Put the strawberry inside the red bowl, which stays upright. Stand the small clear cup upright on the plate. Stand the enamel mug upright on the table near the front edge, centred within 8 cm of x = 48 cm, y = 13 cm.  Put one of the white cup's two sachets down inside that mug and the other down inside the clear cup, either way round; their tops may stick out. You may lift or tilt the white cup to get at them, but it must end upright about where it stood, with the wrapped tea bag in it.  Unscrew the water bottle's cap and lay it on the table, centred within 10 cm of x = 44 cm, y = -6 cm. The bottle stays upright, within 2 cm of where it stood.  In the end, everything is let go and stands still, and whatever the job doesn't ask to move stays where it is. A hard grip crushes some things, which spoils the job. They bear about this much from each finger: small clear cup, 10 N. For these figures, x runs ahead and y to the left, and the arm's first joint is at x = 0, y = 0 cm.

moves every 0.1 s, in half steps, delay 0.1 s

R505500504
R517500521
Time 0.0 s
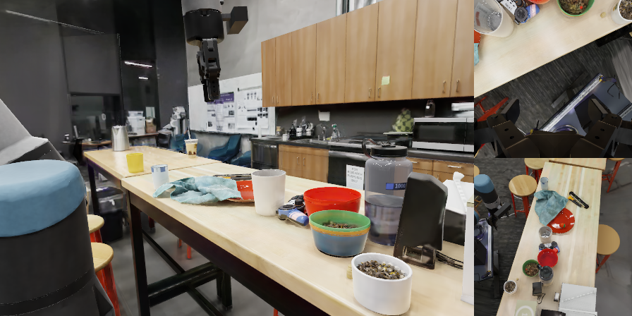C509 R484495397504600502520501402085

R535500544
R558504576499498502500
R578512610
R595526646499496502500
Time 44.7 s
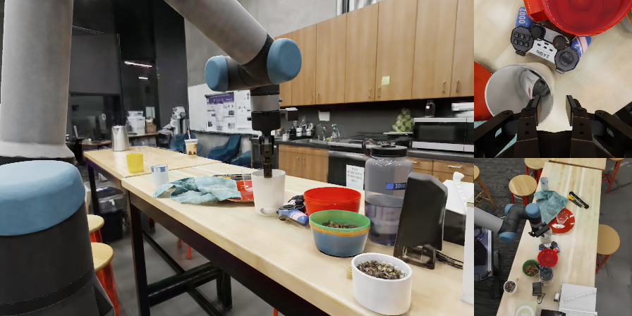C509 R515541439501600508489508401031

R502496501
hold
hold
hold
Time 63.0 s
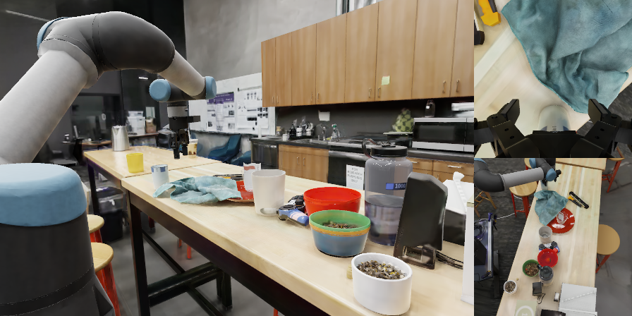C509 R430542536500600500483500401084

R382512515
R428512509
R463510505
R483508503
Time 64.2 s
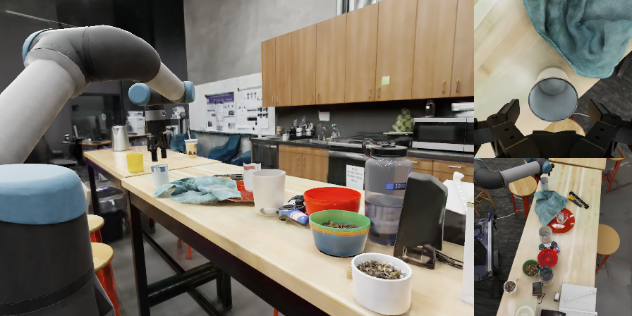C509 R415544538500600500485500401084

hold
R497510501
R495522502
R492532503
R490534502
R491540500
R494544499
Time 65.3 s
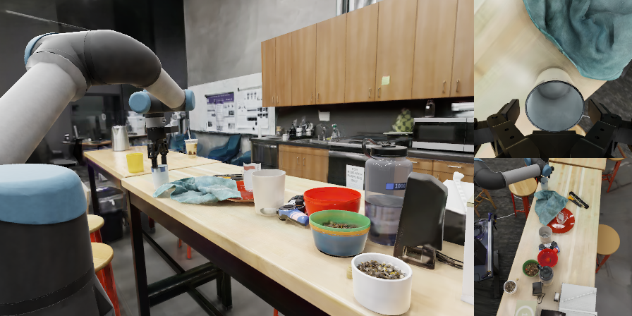C509 R415552539500600500485500401084

R496532498
R496526498
R496518498
R496510498500500500460
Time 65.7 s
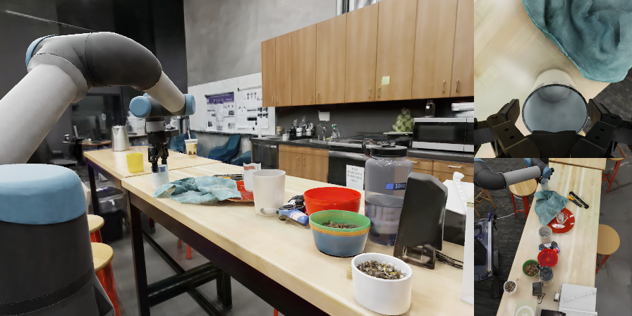C509 R415555539500600500485500401084

R496504498500500500460
R496502498500500500460
R496502498
R496502498500500500460
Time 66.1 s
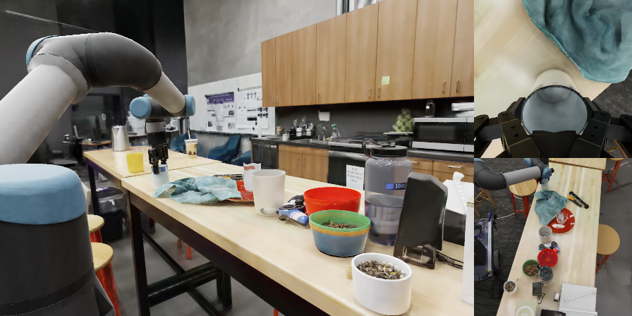C509 R415556539500600500485500401068

R496502498500500500460
R496490498500500500460
R497478497500500500460
R497466497
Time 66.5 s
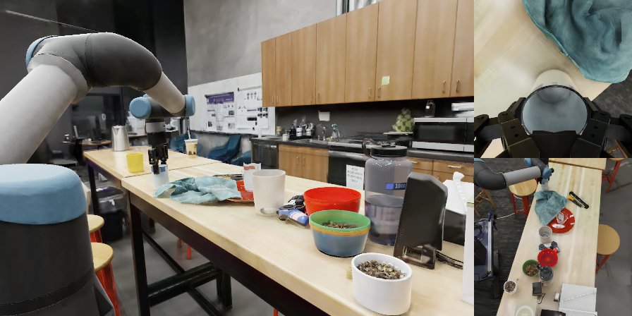C509 R415556539500600500485500401068

R496454498
R497446501
R499440502
R499438502
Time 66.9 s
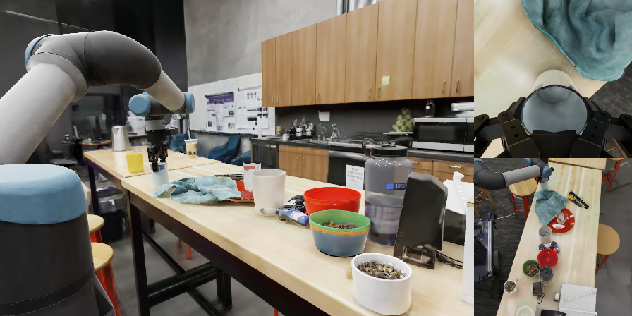C509 R414552538500600499485499401068

R499436502
R498434504
R498434504
R498434504
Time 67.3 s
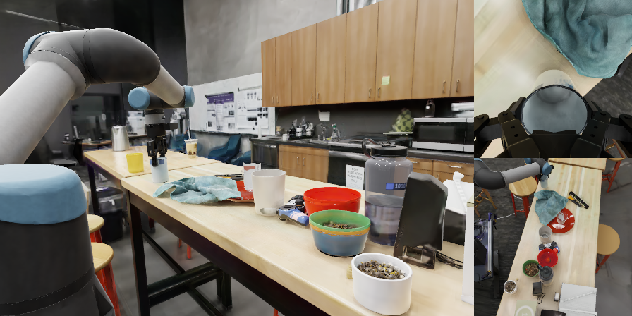C509 R414547538500600499485499401068

R499434502
R499434502
R499434502
R499434502
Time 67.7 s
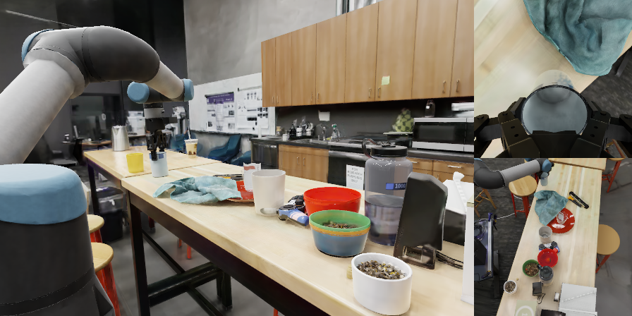C509 R414541538500600499485499401068

R499446502
R499456502
R499468502
R499476502
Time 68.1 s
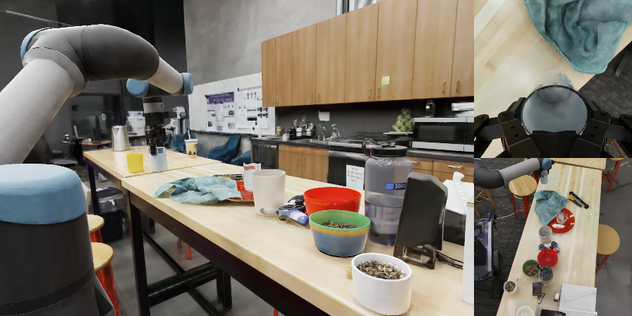C509 R414536538500600499485499401068

R499480502
R499482502
R499484502
R499488502
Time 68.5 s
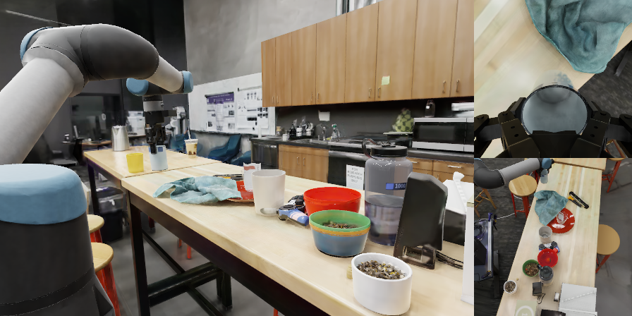C509 R414535538500600499485500401068

R499492502
hold
hold
hold
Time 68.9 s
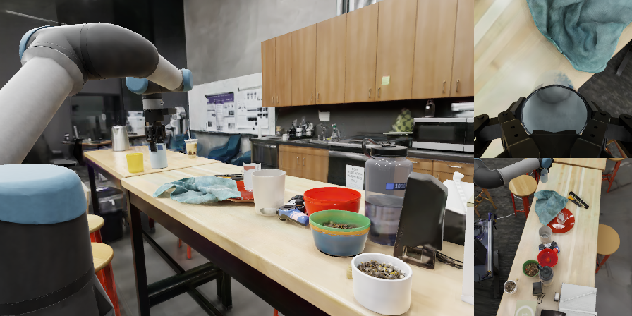C509 R414533539500600500485500401068

R500504500
R500504500
R501504498
R501504498
R501504498
R500504500
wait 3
R508502497
R528498491
R561492477500498500490
R601484460500496500490
R640476438500494500490
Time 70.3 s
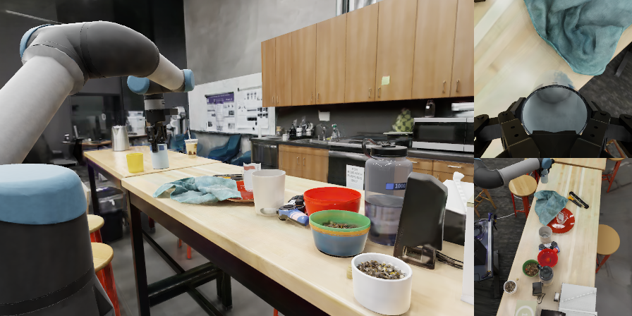C509 R418534537500600500486500401068

R673472413500492500490
R698470387500490500490
R715472358500488500490
R670478381502490501490
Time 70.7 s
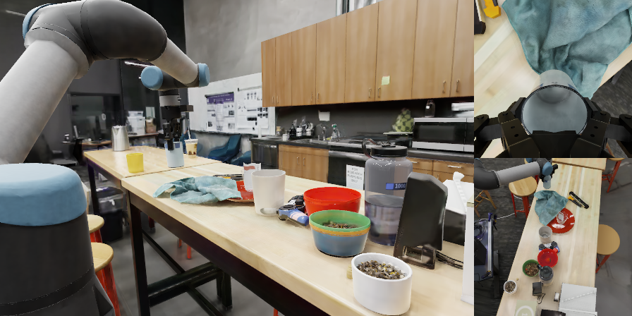C509 R439531526500600499489499401068

R671482358502490501490
R671488333502490501490
R678494299500488500490
R638496334500490500490
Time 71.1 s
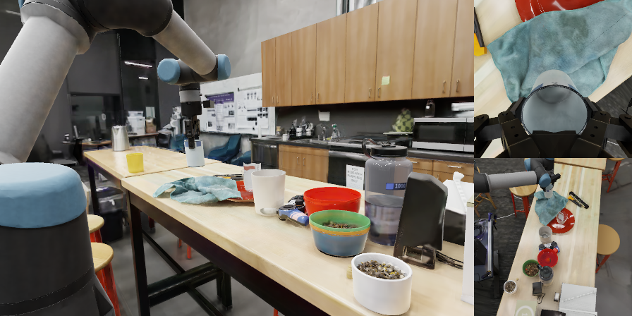C509 R461529508500600500493500400068

R632502314500490500490
R620510297500490500490
R612518274500488500490
R582516318501490498490
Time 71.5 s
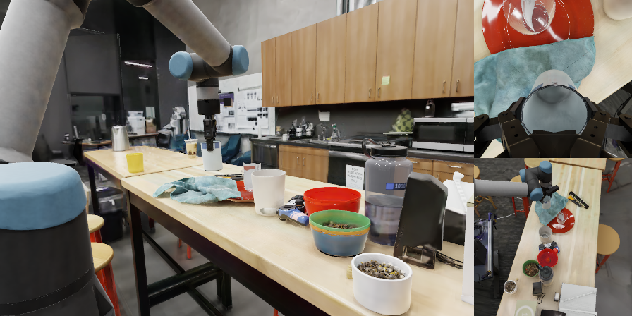C509 R477530485500600499498499400068

R570522310501490498490
R555528310501490498490
R545534303500490500490
R531536308500490500490
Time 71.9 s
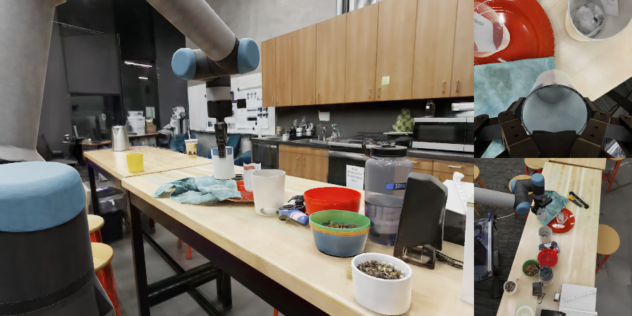C509 R485533462500600500502500400068

R521536327500492500490
R509532357500494500490
R505526395
R502516433
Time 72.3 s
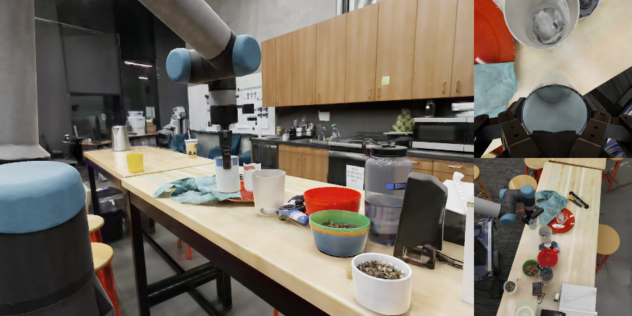C509 R488537442500600500506500400068

R500510461
R500504480
R500502489
R502500495
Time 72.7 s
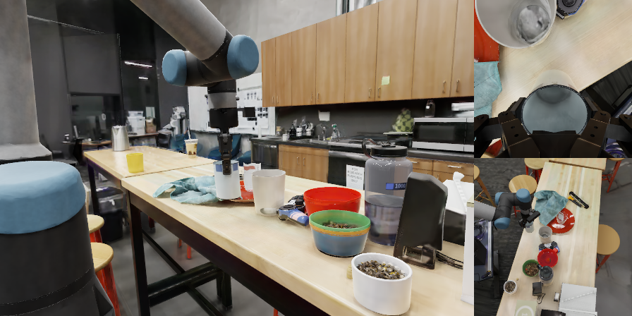C509 R488539438500600500506500400068

hold
hold
hold
hold
